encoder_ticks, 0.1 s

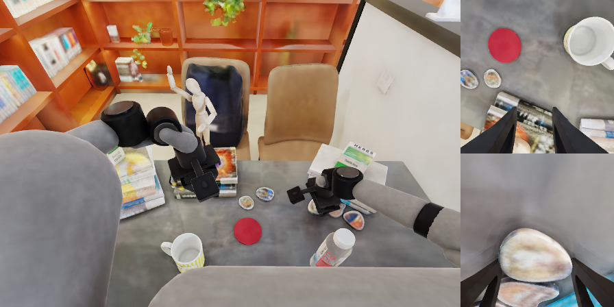R joints -17 44 -43 -97 -50 28 -71, 468 -237 13, 2 -13 -99, 99 14 1, 63. L joints -18 66 -26 -136 -21 -23 -88, 377 122 231, -11 -17 -98, -40 91 -12, 32. Torso joints 699. Base. Camera 65 60 675, 69 0 -72, 1 -100 1
1859,2544,1554,942,1479,2362,1246,63,1842,2800,1751,506,1805,1782,1046,32,699,0,0,2048

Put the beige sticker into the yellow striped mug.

1861,2548,1554,936,1481,2370,1246,59,1842,2800,1751,506,1805,1782,1046,32,699,0,0,2048
